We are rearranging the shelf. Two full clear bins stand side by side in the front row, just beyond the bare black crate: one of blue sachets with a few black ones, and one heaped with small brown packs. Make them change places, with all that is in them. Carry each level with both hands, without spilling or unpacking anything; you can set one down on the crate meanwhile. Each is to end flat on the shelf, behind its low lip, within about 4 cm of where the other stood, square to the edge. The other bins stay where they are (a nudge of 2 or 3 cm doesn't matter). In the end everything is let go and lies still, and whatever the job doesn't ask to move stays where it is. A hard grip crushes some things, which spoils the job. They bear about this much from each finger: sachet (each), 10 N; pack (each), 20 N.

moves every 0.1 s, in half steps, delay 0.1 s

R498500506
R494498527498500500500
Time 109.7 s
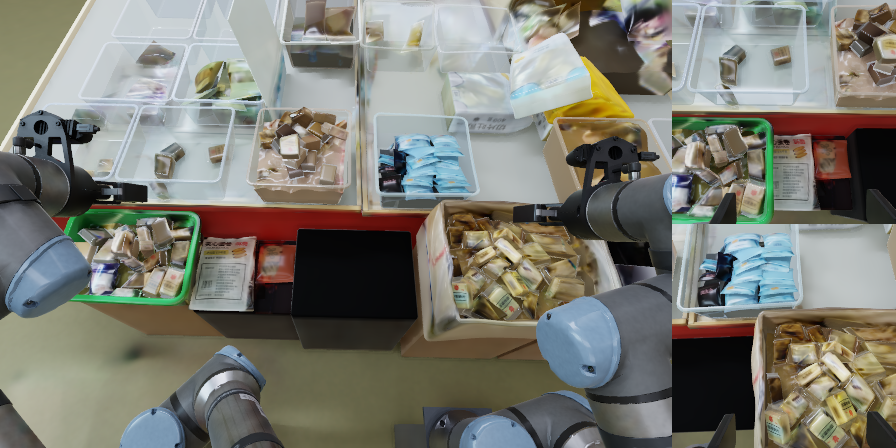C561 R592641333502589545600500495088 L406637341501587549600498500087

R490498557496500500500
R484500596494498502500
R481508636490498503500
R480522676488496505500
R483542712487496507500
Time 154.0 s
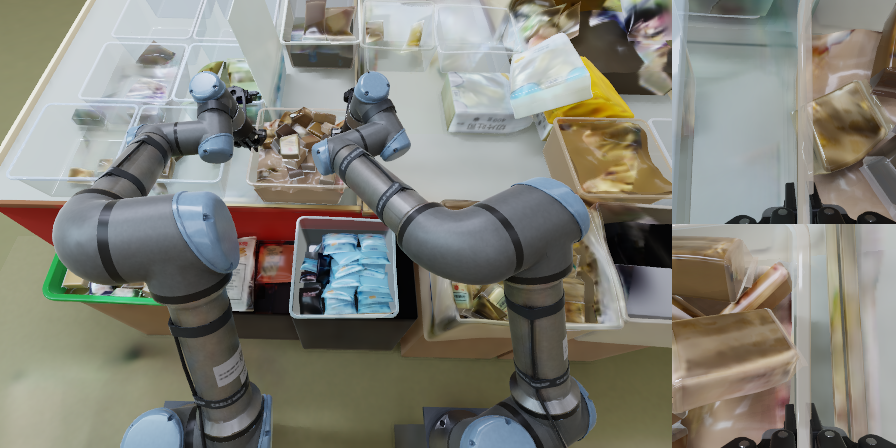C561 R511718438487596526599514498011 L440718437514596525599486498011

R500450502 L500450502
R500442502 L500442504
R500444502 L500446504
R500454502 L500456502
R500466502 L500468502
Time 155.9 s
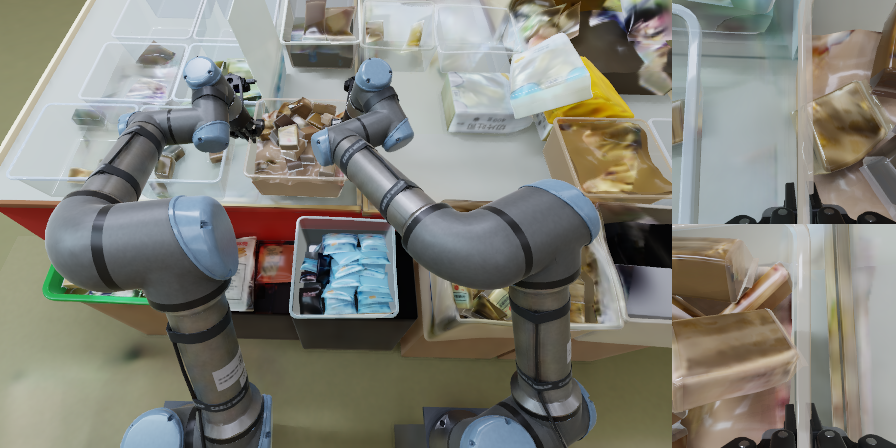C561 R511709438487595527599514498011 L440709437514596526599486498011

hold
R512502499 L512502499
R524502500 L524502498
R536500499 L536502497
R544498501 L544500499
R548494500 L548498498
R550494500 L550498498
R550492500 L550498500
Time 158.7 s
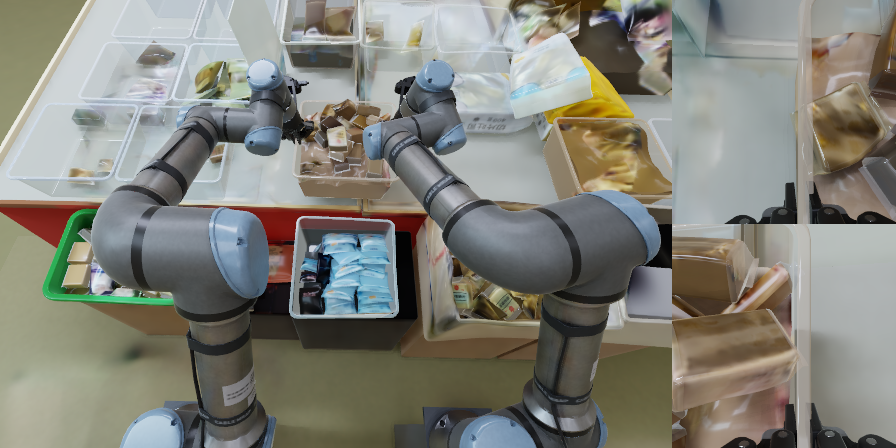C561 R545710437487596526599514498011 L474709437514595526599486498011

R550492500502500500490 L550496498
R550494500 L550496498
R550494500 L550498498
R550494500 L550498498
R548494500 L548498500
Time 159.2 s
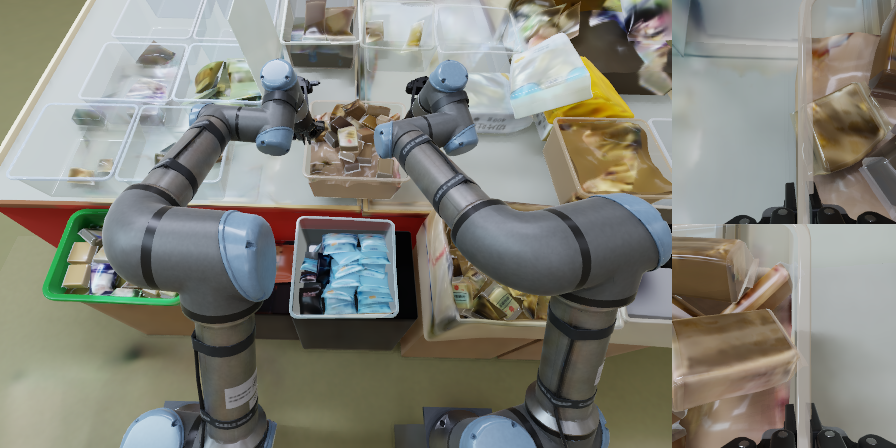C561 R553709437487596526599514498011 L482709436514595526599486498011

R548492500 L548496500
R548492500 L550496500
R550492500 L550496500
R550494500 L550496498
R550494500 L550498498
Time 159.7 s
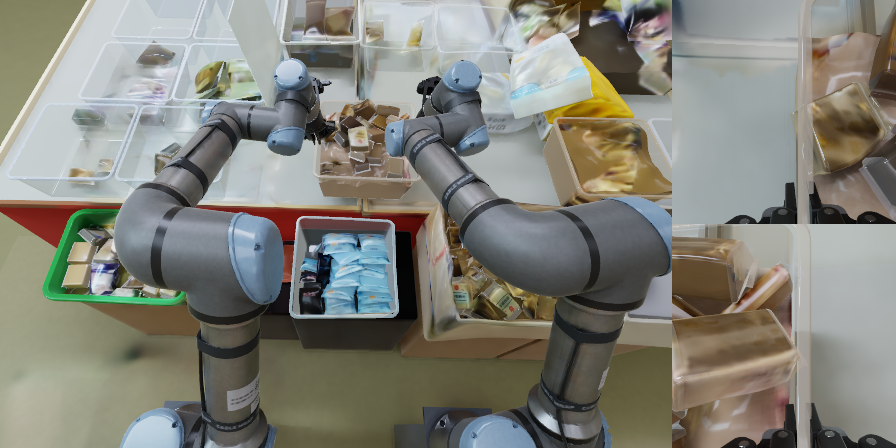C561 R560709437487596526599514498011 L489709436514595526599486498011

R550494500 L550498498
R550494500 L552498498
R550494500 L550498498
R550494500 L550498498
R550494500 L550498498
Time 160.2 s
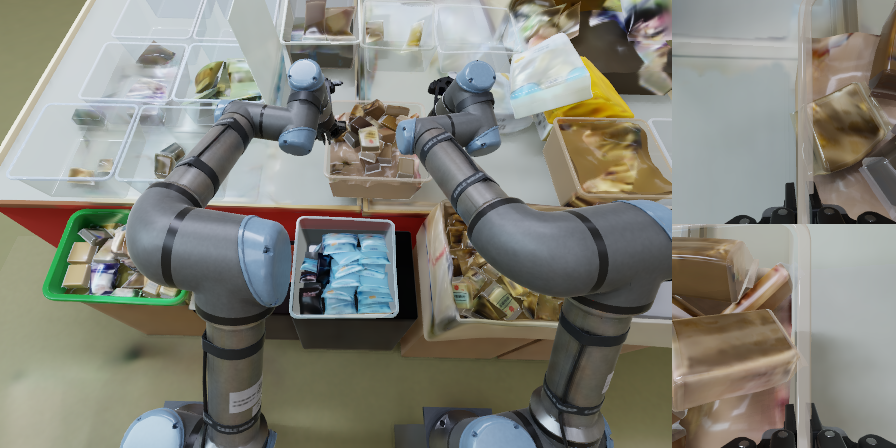C561 R567709437487596526599514498011 L496708436514595527599486498011

R550494500 L550496498502500500490
R550492500 L550496498
R550492500 L550496500
R552492502502500500490 L552496500
R552492502 L552496500
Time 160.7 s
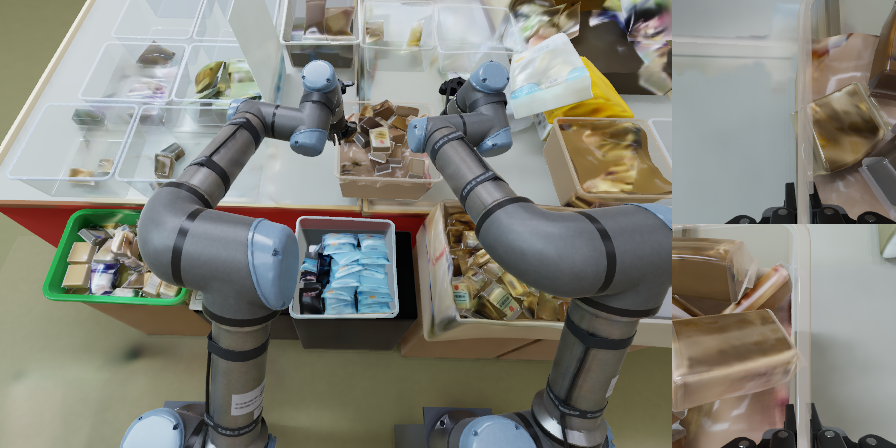C561 R575709437487596526599514498011 L504708436514595527599486498011

R550492502 L550496500
R548492500 L548496500
R548492500 L548496500
R548494500 L548498498
R550494500 L550498498
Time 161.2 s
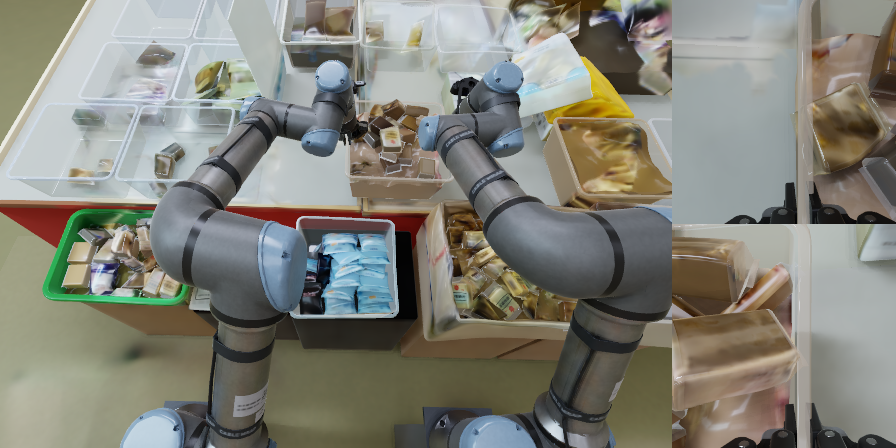C561 R582709437488596527599513498011 L511708436514595527599486498011

R550494502 L550498498
R550496502 L550498498
R550496502 L550498498
R548498502 L550498498
R550500502 L550500498
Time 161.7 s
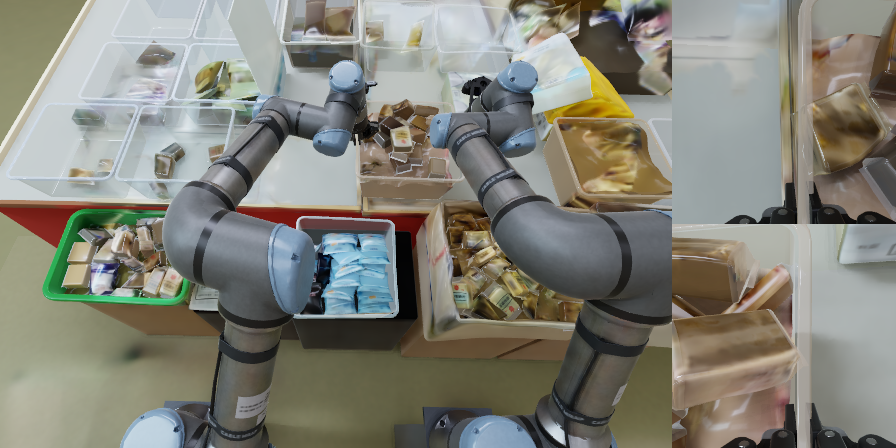C561 R590708436487595527599514498011 L519708436514595528599486498011

R550502502 L550502498
R548502500 L548502498
R538502501 L538502499
R534506501 L534506499
R532508501 L532508499
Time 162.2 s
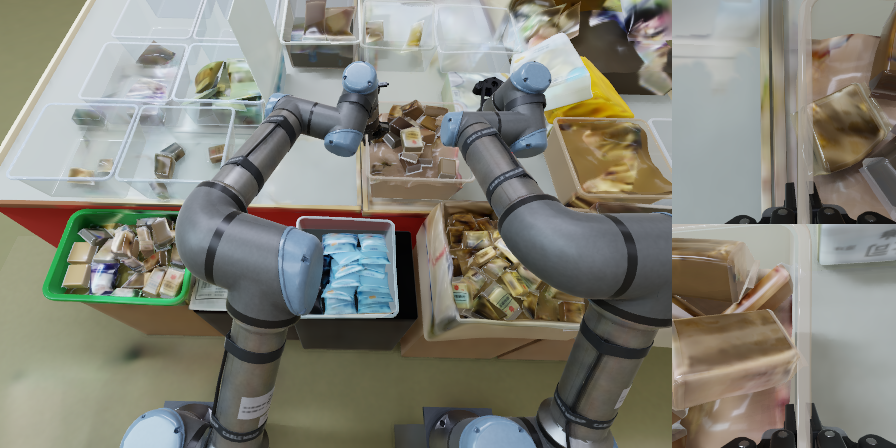C561 R597708436487595527599514498011 L526708436514595527599486498011

R528510502 L528510498
R526514502 L526514498
R522516502 L522516498
R520518502 L520516500
R516516503 L516514501
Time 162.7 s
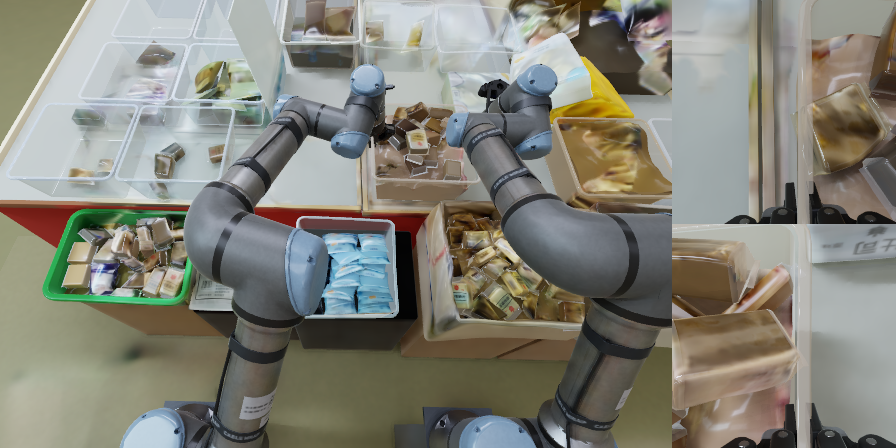C561 R601710436487596527599514498011 L530710436514595527599486498011

R512518501 L512516501
R508520501 L508516499
R506520502 L506516500
R504518502 L504516500
R504518500 L504516500
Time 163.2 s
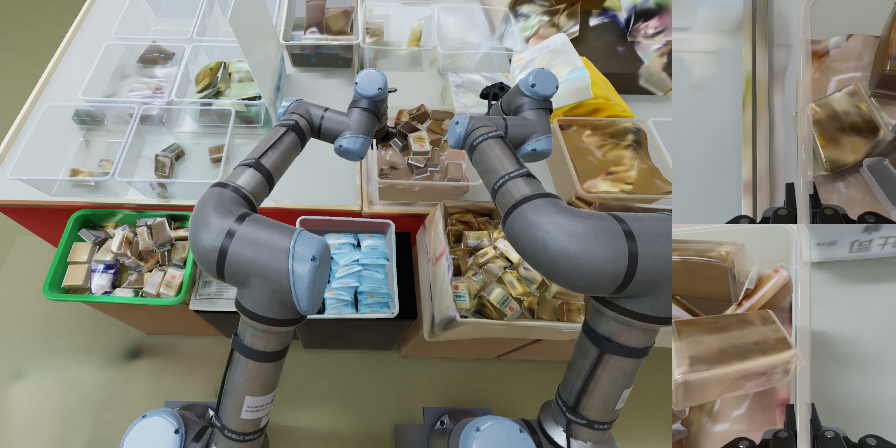C561 R602713436487595527599514498011 L531713436514595527599486498011

R504518500 L504514500
R504516500 L504514500
R502514500 L502512500
R502514500 L502512500
R502512500 L502510500
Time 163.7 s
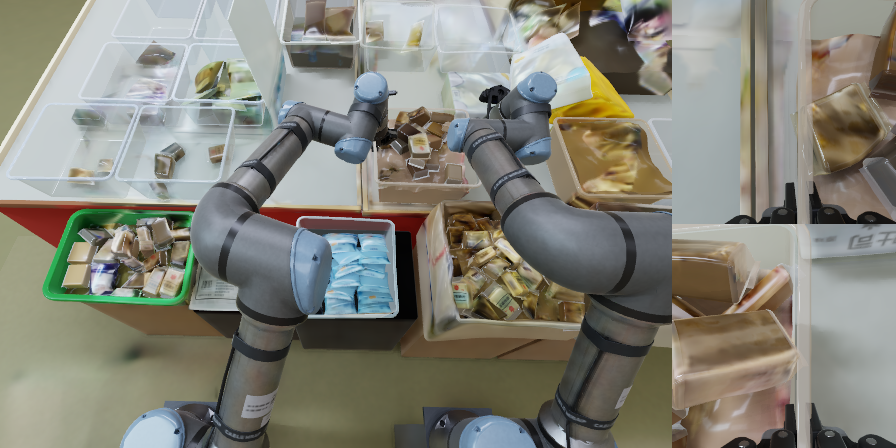C561 R603715436487595527599514498011 L532715436514595527599486498011

R502510500 L502508498
R502510500 L502508498
R500510502 L502508498
R500510502 L502508500
R500510502 L500508500
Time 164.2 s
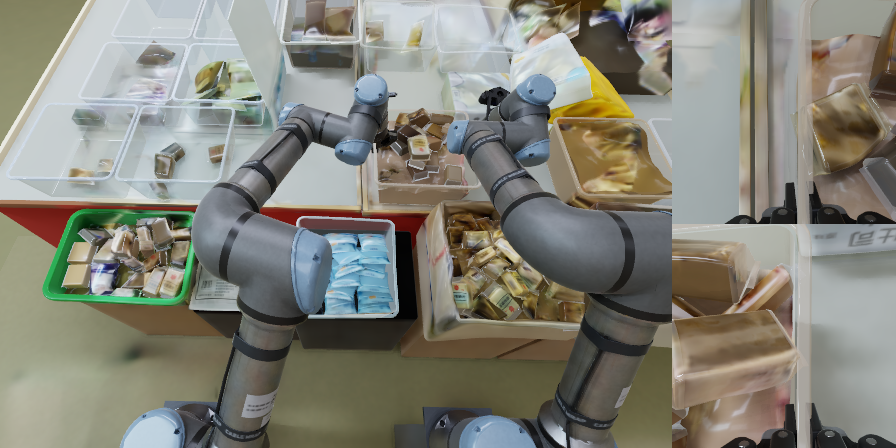C561 R603716436487595527599514498011 L532717436514595527599486498011

R500510500 L500508500
R500508500 L502508498
R500508500 L500506498
R500508500 L500508498
R500508500 L500508498
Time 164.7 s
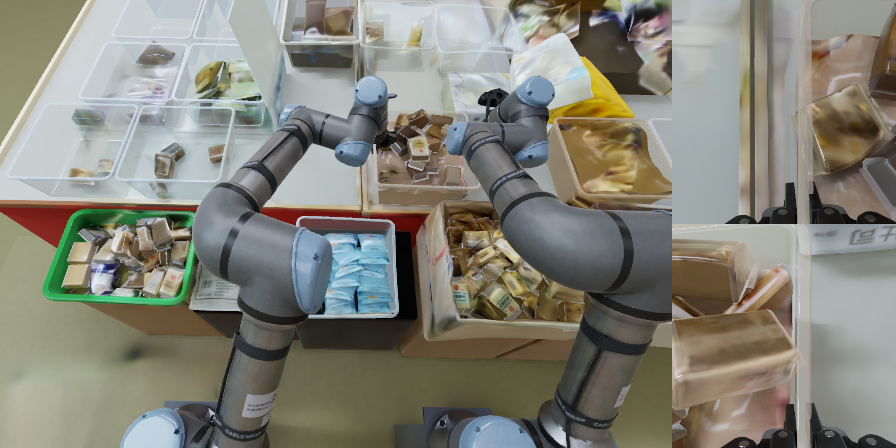C561 R603718436487595527599514498011 L532718436514595528599486498011

R500506500 L500506498
R500506500 L500506498
R500504500 L500504498
hold
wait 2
R500502500500500500525 L500502498500502500525
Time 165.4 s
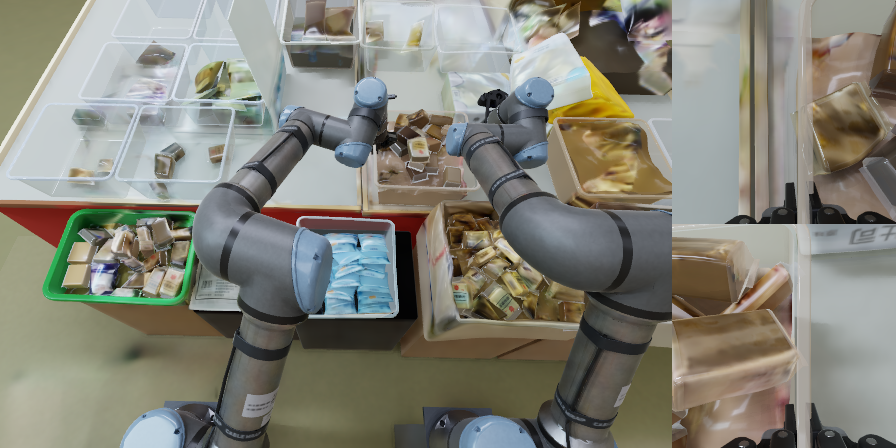C561 R603718437487595528599514498011 L532718436514595528599486498011

R500500500500500500525 L500500498500502500525
R500498500500500500525 L500498498500500500525
R500494498500500500525 L500494498498500500525
R500482498500500500522 L500480500500500500516
R500470498500500500506 L500468500
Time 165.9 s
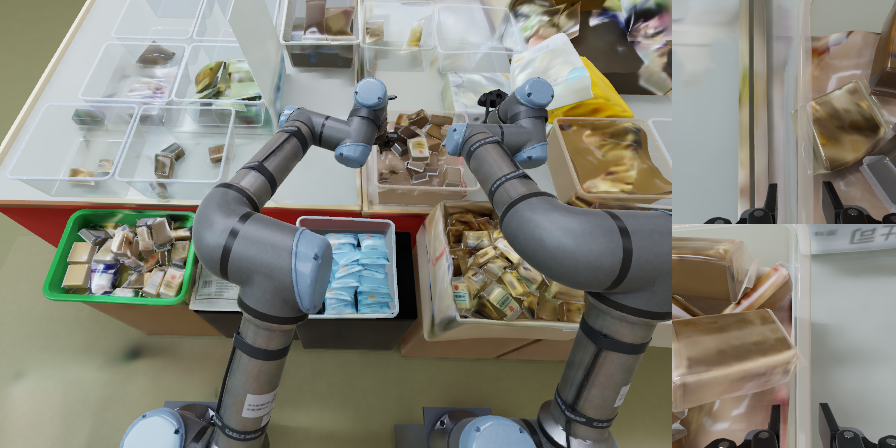C561 R603718437487595527599514498033 L532718436514595528599486498035

R500458498 L500456500
R500446502 L500448500
R500442502 L500444500
R500440502 L500444500
R500440500 L500442500
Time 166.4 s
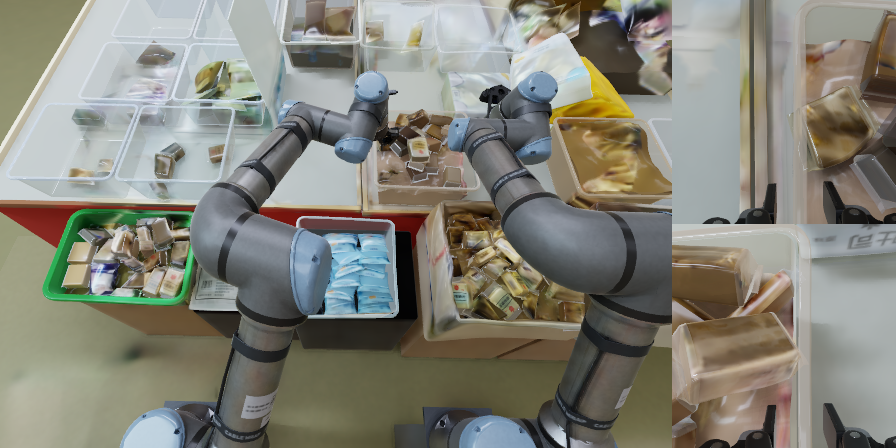C561 R603714436487595527599514498036 L532713436514595527599486498035

R500442500 L500444500
R500442500 L500444500
R500442500 L500444500
R500442500 L500442500
R500442498 L500442498
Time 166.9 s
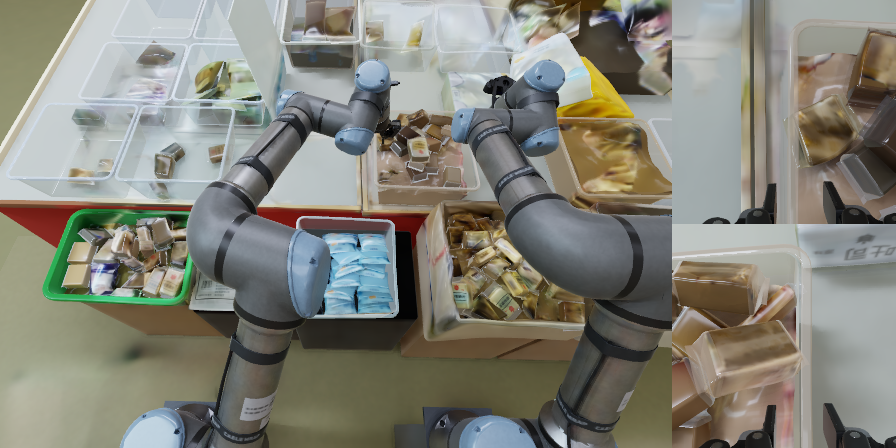C561 R603707436487595527599514498036 L532706436514595528599486498035

R498442494 L498444494
R495444490 L495446488
R490450481 L490452481
R486456475 L486458473
R481468467 L481470465
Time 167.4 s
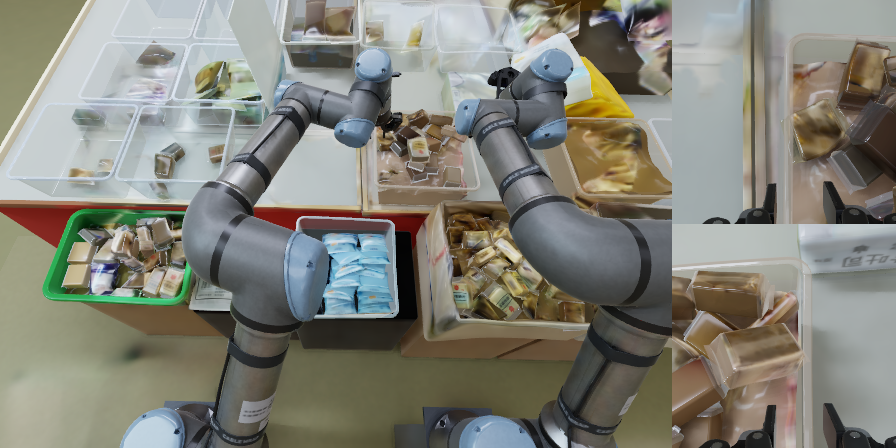C561 R602699435487595527599514498036 L531699435514595528599486498035

R479480460 L479482462
R479488458 L477488460
R476492456 L477494458
R476494456 L476496456
R476496456 L476498456
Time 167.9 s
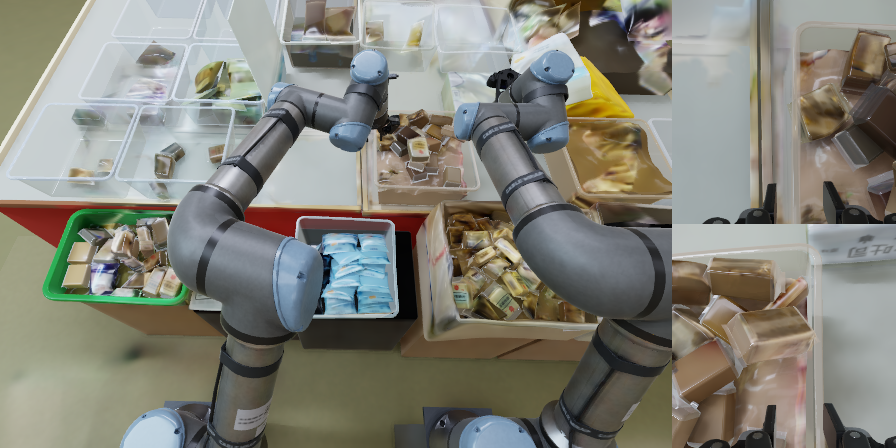C561 R600697430487595527599514498036 L529697429514595528599486498035

R476496456 L476498456
R476496456 L477498458
R476496456 L477498458
R476496456 L477498458
R476498456 L477498458
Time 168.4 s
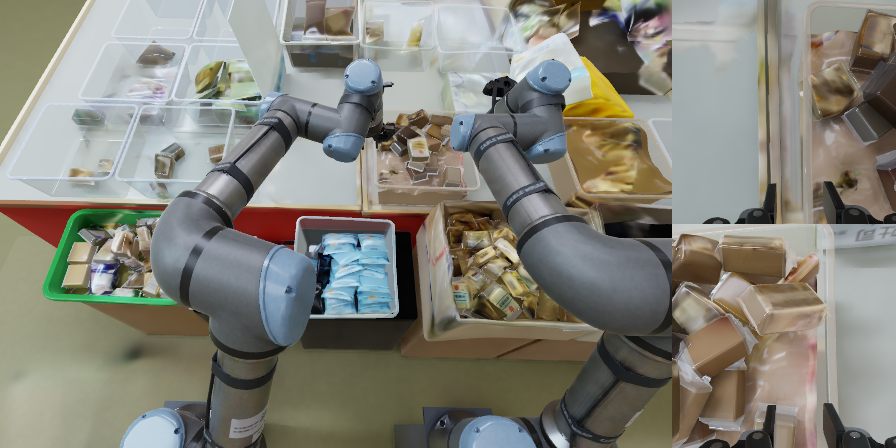C561 R596698423487595527599514498036 L525697423514595528599486498035

R476498456 L476500456
R476498456 L476500456
R476498456 L476500456
R476498456 L477500458
R476498456 L477500458
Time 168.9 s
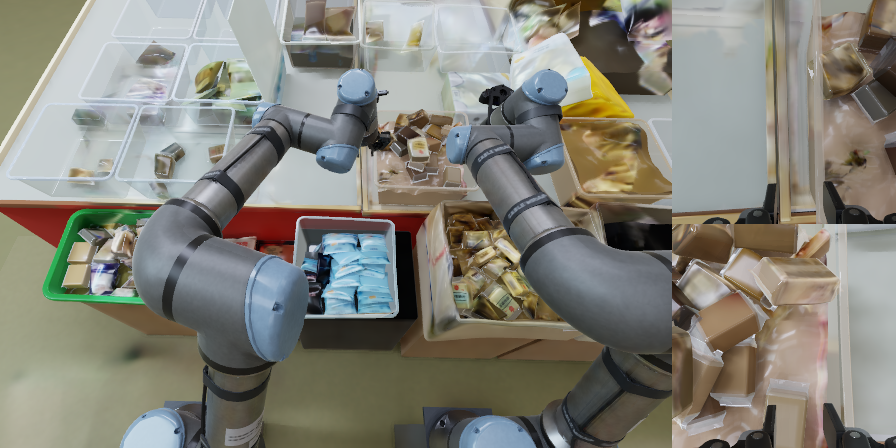C561 R593698417487595527599514498036 L522698416514595528599486498035

R478500456 L477500458
R478500456 L477500458498500500500
R478500454 L477500458
R476500454 L476500456
R476498454 L476500456
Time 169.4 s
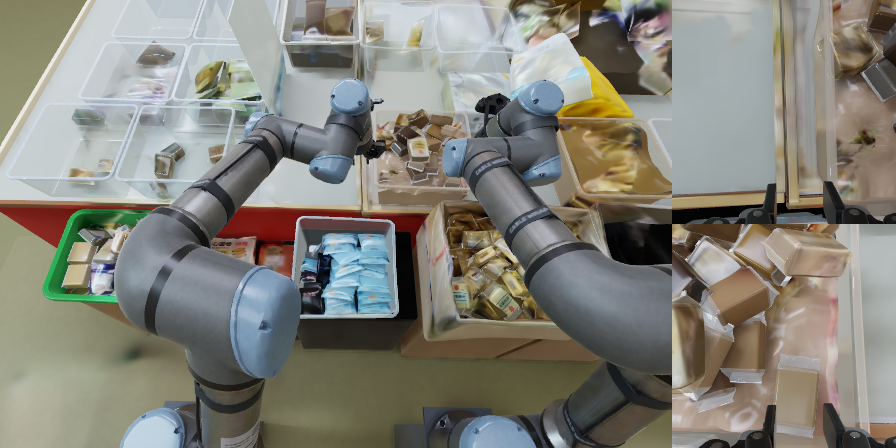C561 R589699410487595527599514498036 L519699410514595527599486498035

R476498456 L476500456
R476498456 L477500458
R476500456 L477500458
R476500456 L477500458
R476502456 L475502458
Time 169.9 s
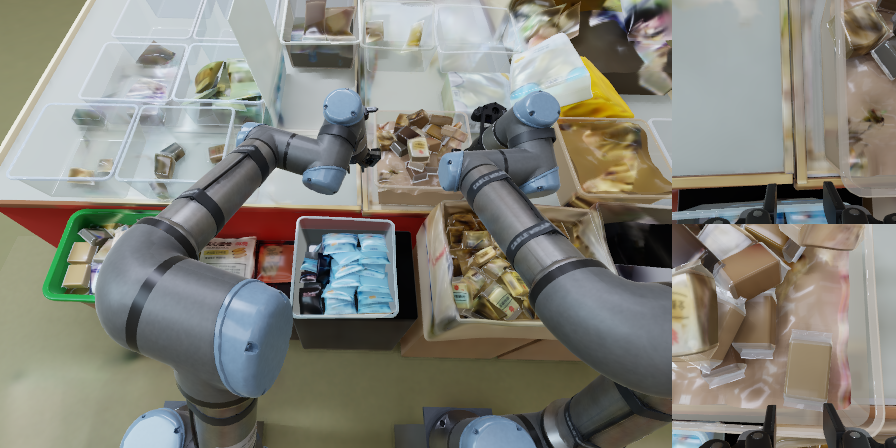C561 R586700403487595527599514498036 L515699403514595527599486498035

R476502456 L475502458
R476504456 L475504458
R475506458 L475506460
R475506458 L475508460
R475508460 L473508460
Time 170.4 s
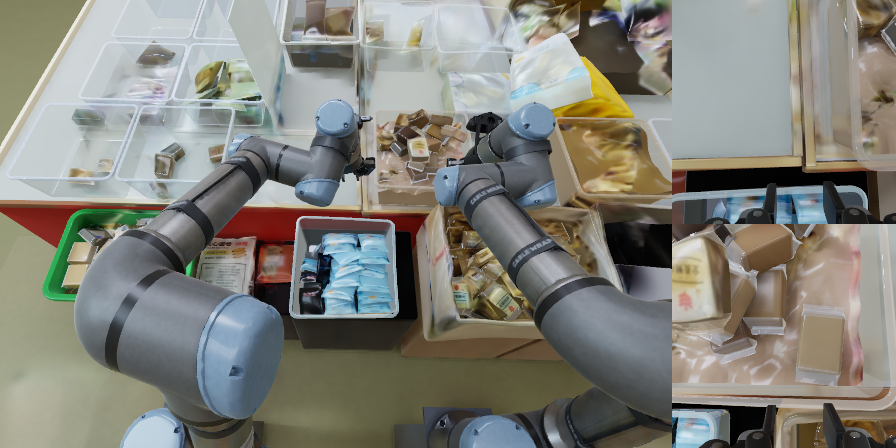C561 R582701397487595527599514498036 L512700397514595527599486498035

R475510460 L473510462
R473512462 L473512462
R473514462 L473514464
R471516464 L471516466
R471516464 L471518466
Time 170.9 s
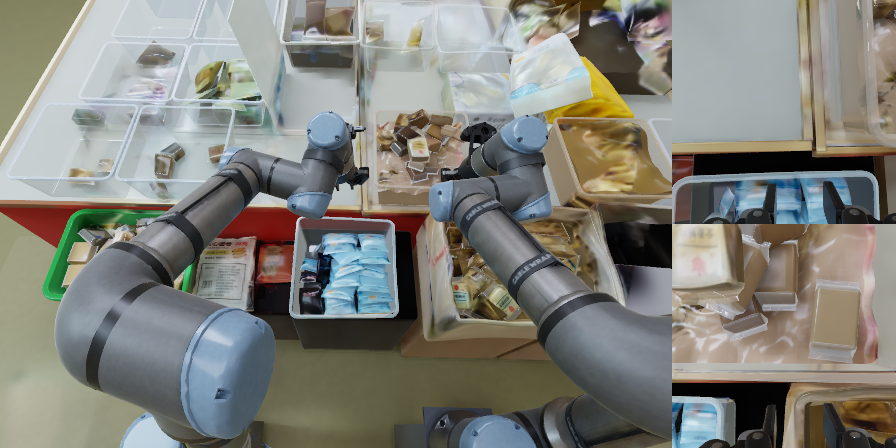C561 R579703391487595527599514498036 L508702391514595527599486498035

R471518466 L471518466
R471518466498500500500 L471518468
R471518466 L471520468
R471520466 L471520468
R471520466 L471520468
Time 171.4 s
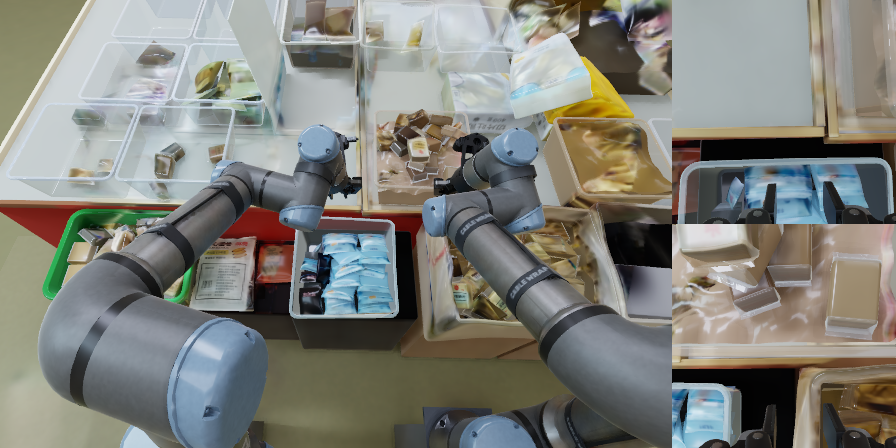C561 R574707386487596527599514498036 L504706386514595527599486498035

R471520468 L471522468
R471522468 L472522470
R471522468 L472522470
R471522468 L472522470
R471522468 L472522470
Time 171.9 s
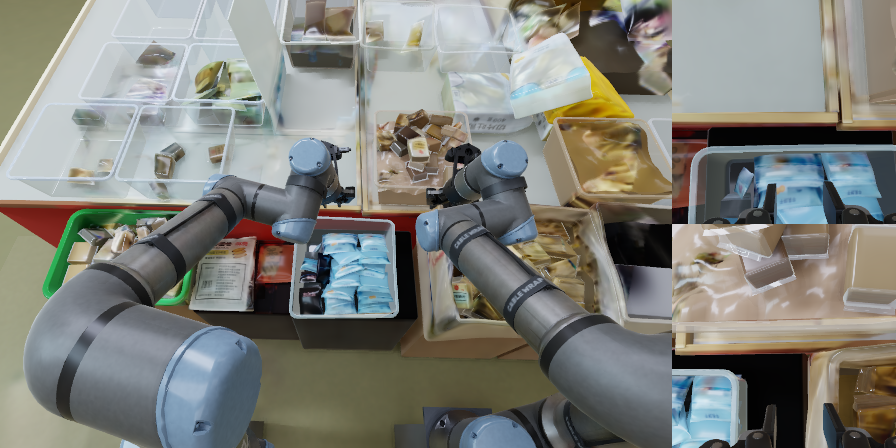C561 R570711381487596526599514498036 L499709382514595527599486498035

R471520468 L472522470
R471520468 L470522470
R471520468 L470522470498500500500
R471522468 L470522470
R471522468 L472522470
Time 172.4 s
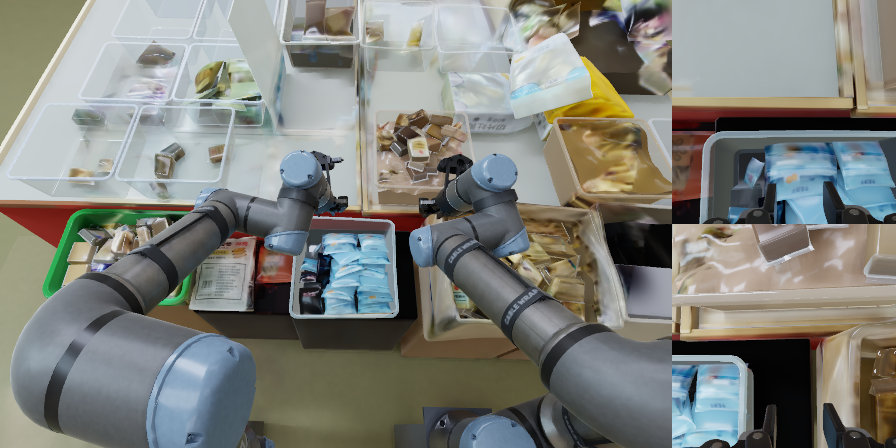C561 R566714376487596526599514498036 L495713377514595526599486498035

R471522468 L471522468
R471522468 L471522468
R471522468 L471522468
R471522468 L472522470
R471522468 L472522470
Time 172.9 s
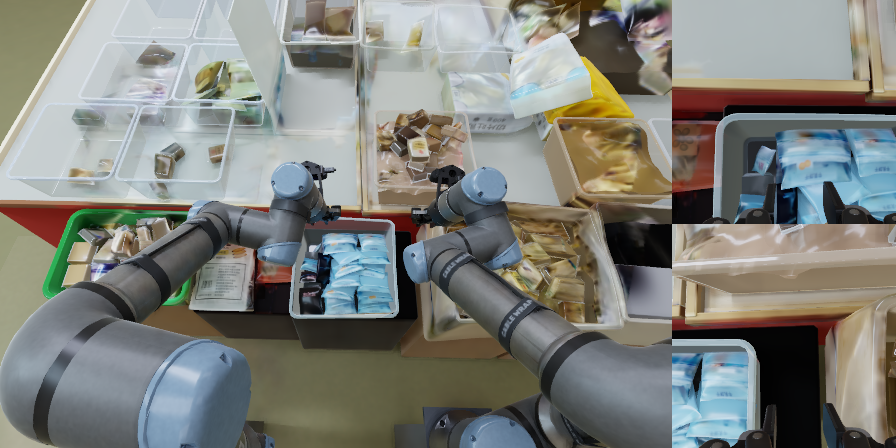C561 R562718371487596526599514498036 L491717373514596526599486498035

R471522468 L472522470
R471522468 L472522470
R471522468 L472522470
R471522468 L471522468
R471522468 L469522468
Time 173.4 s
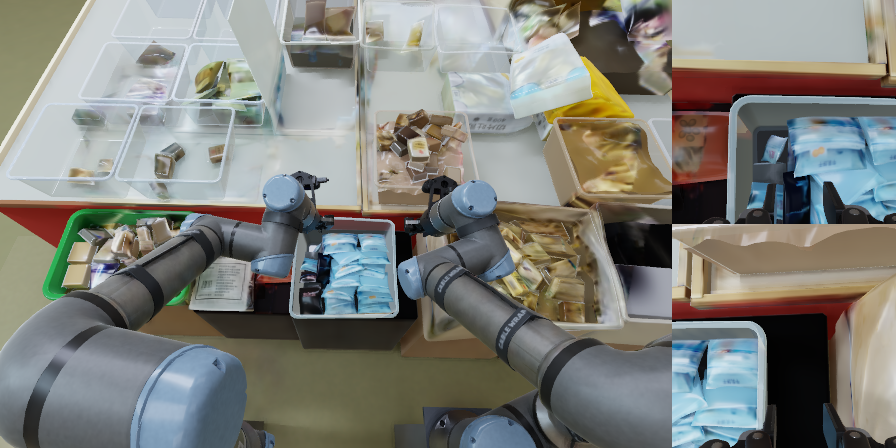C561 R557722367487596526599514498036 L487721368514596526599486498035

R472520470 L472522470
R472520470 L472524470
R474520470 L472522470
R474520470 L472522470
R476520472 L474520472
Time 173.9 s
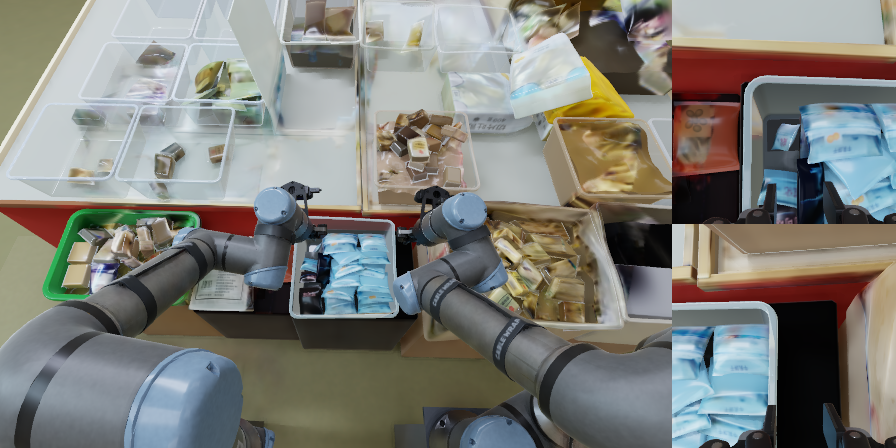C561 R553726362487596526599514498036 L482724363514596526599486498035

R476518474 L476520474
R478516478 L478518478
R480514479 L480516479
R482512481 L482514481
R485512483 L485512483
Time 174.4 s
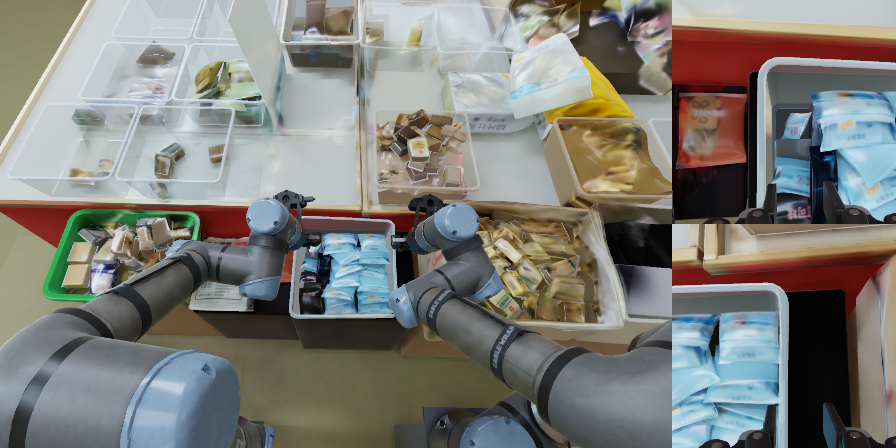C561 R550729358487596526599514498036 L479728360514596526599486498035

R485510485 L485510485
R487510485 L487508487
R487510487 L487508487
R489508489 L489506489
R491508491 L491506491
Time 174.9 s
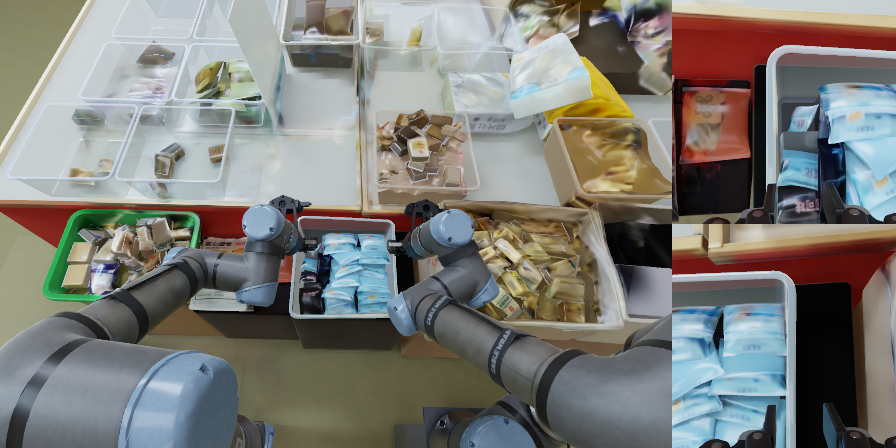C561 R548731356487596526599514498036 L477729357514596526599486498035

R493506491 L491504493
R493506492 L491504493
R493504492 L493504492
R493504492 L493504492
R494504494 L494504494
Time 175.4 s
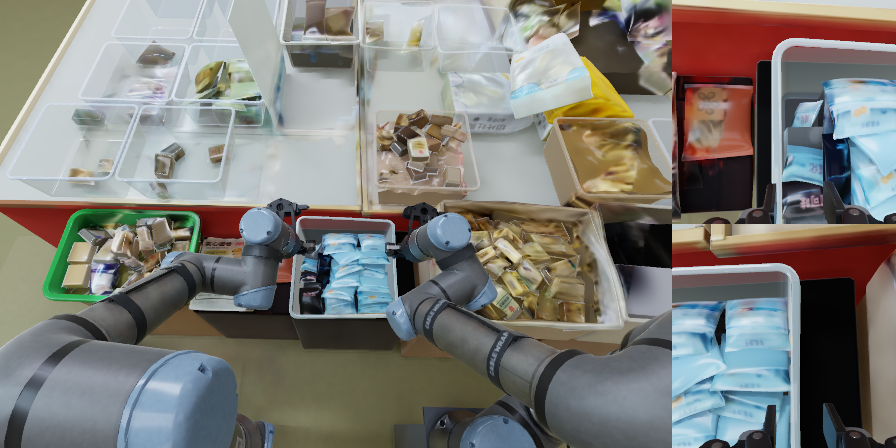C561 R546732355487596526599514498036 L476731356514596526599486498035

R494504494 L494502494
R496504494 L494502494
R496504494 L496502494
R496504494 L496502496
R496504494 L496502496
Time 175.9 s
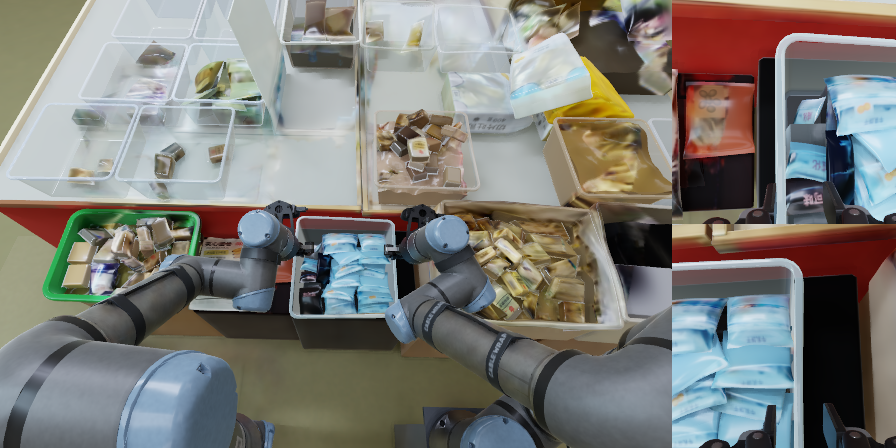C561 R546732354487596526599514498036 L475731355514596526599486498035

R496504494 L496502496
R494502494 L494502494
R494502494 L494502494
R496502494 L494502494
R496502496 L496502496
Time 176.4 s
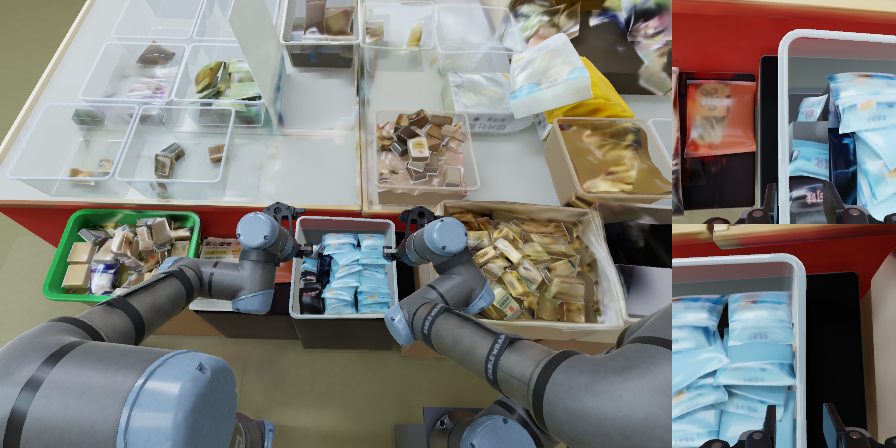C561 R545733353487596526599514498036 L474732354514596526599486498035

hold
hold
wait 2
R500510500 L498510502
R500522500 L498522502
R500532502 L498532502
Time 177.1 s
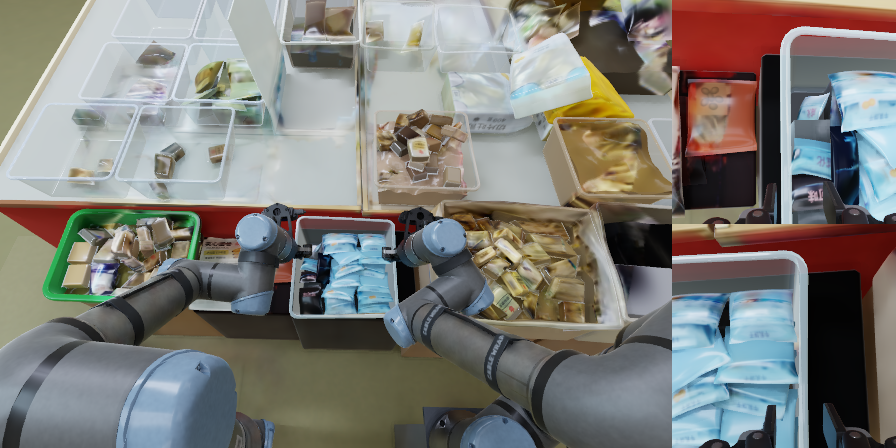C561 R544734353487596526599514498036 L474732354514596526599486498035

R498538502 L498538502
R498538502 L498540500
R498538502 L496538500
R498534500 L496536500
R500532500 L496534500
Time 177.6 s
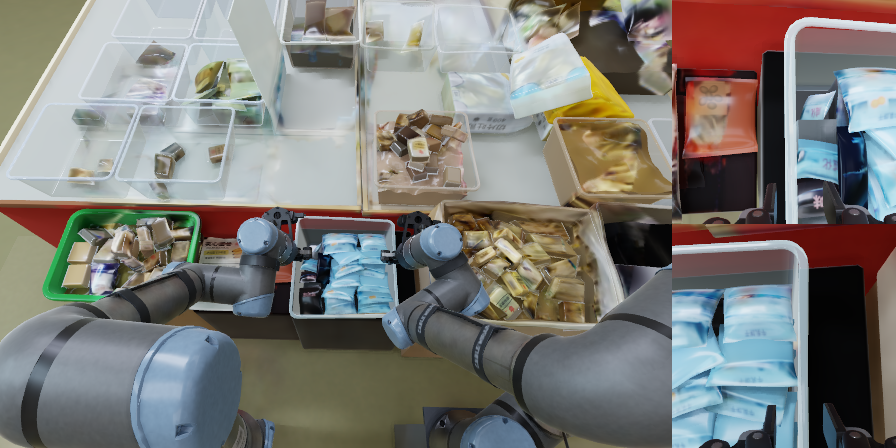C561 R544739353487596526599514498036 L473737354514596526599486498035

R500528500 L498530502
R500526500 L498528502
R500522502 L498524500
R500520502 L498522500
R500518502 L500520500
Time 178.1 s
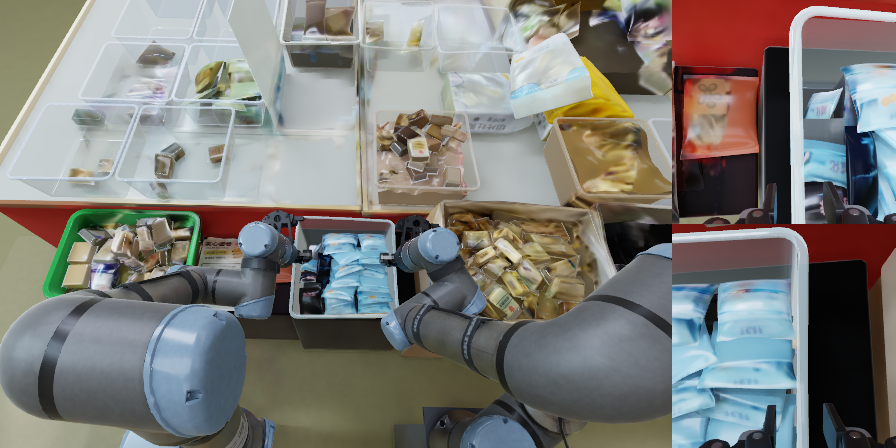C561 R544743353487596526599514498036 L473742355514596526599486498035

R500516500 L500518500
R500514500 L500516500
R500514500 L500516500
R500512500 L500514500
R500512500 L500514500
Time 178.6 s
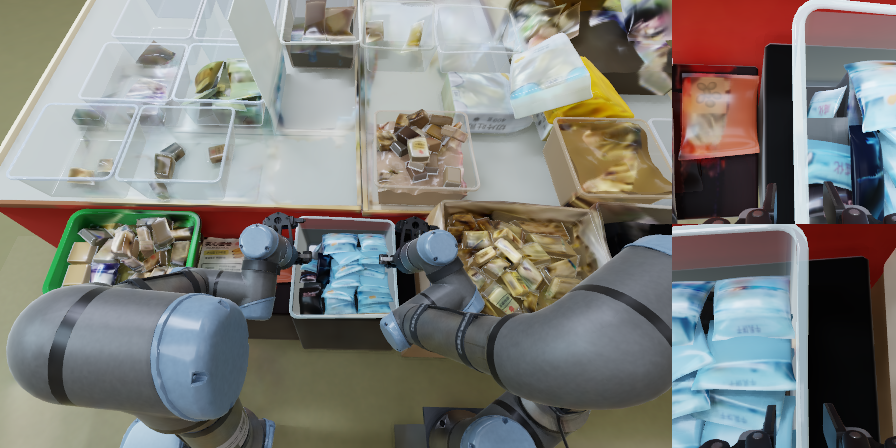C561 R544746353487596526599514498036 L473744355514595526599486498035

R500510500 L500512500
R500510500 L500512500
R500508500 L500510498
R500508500 L500510498
R500508500 L500510498
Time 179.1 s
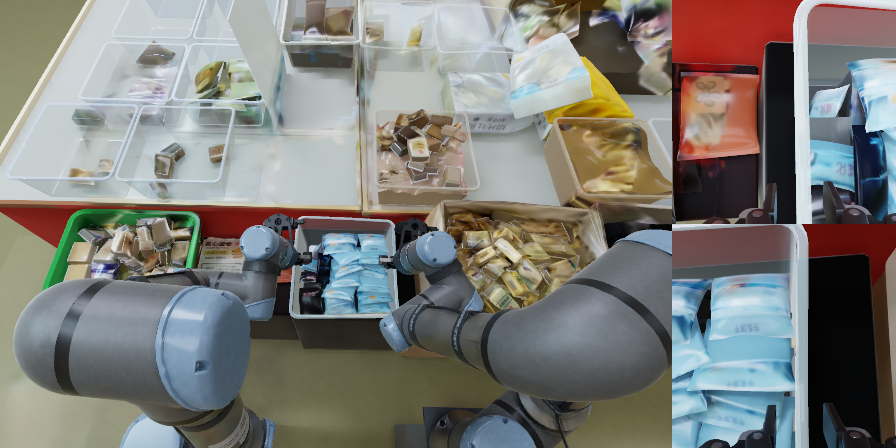C561 R544747353487596526599514498036 L473746355514595526599486498035

R500508500 L500510500
R500508500 L500510500
R500508500 L500510500
R500508500 L500510500
R500508500 L500510500
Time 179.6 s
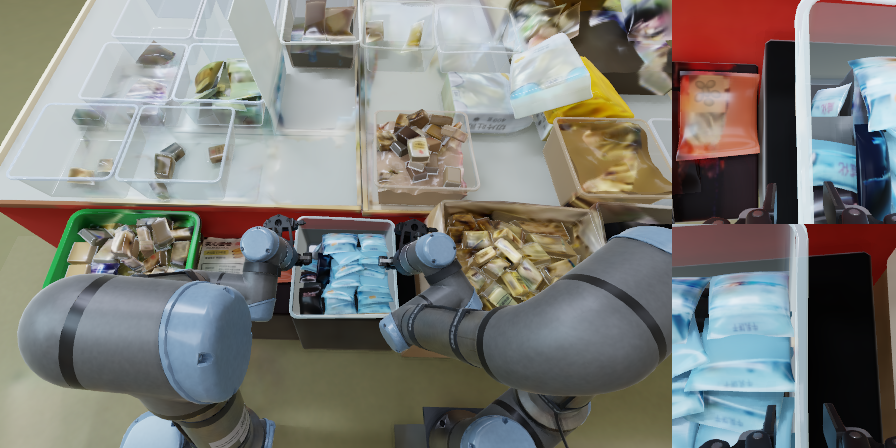C561 R544748353487596526599514498036 L473747355514595526599486498035

R500506500 L500508500
R500504500 L500506500
L500504498
hold
hold
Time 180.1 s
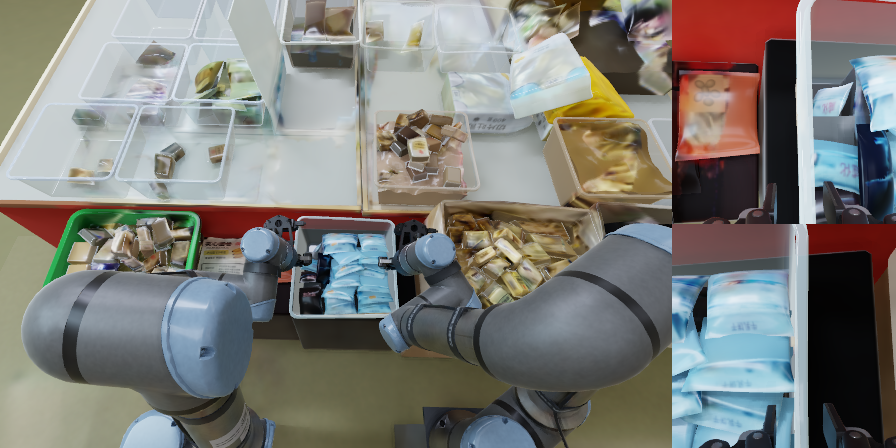C561 R544749353487596526599514498036 L473748355514596526599486498035

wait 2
R500500502500500500464 L500500500500500500464
R500500502500500500464 L500500500500500500464
R500500502500500500464 L500500502500500500464
L500498502
R500498502500500500473 L500498502500500500478
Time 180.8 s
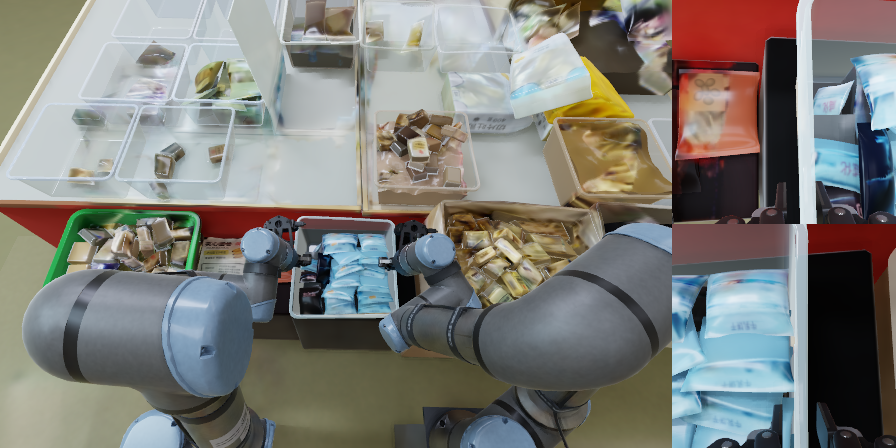C561 R544749353487596526599514498019 L473748355514596526599486498016

R500498500500500500488 L500498500500500500489
R498486500500500500489 L500486500500500500489
R498474500500500500489 L500474500500500500489
R498462500500500500489 L500462500
R500454502 L500454502
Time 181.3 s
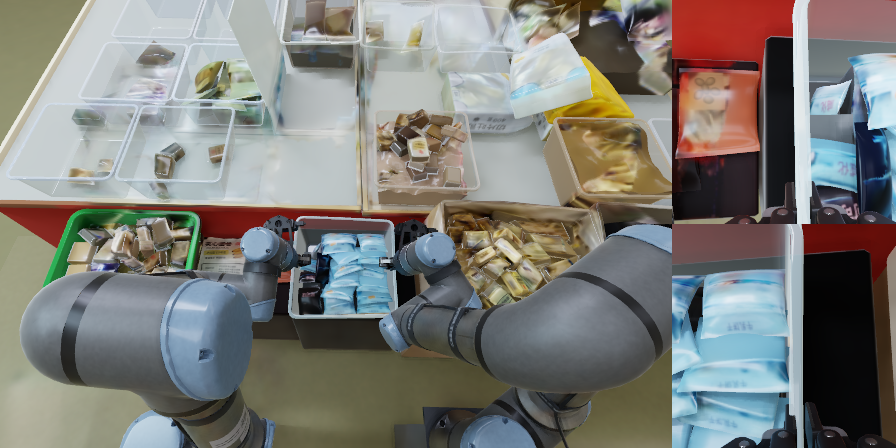C561 R544748353488596526599513498011 L473747354514596525599486498011

R500450502 L500450504
R500450502 L500450504
R500462502 L500462504
R500474502 L500472504
R498484500 L500482502
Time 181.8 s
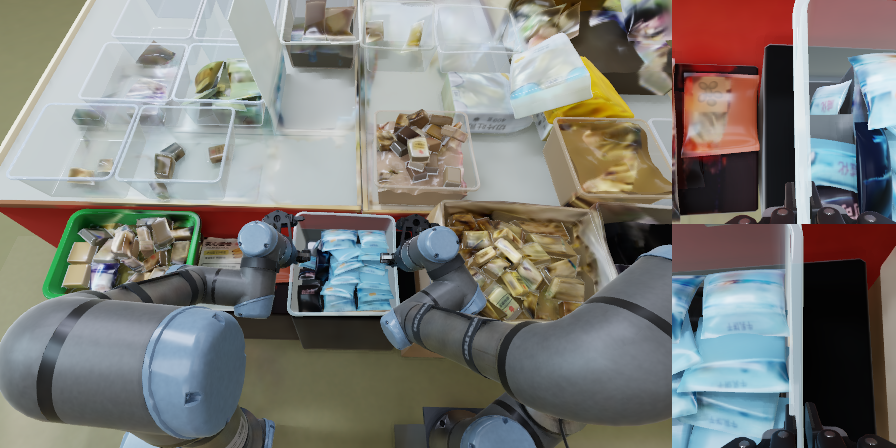C561 R544742353488596526599513498011 L473741354514596525599486498011

R498490500 L500490502
R498494500 L500494502
R500496502 L500494502
L500496502
L500496502
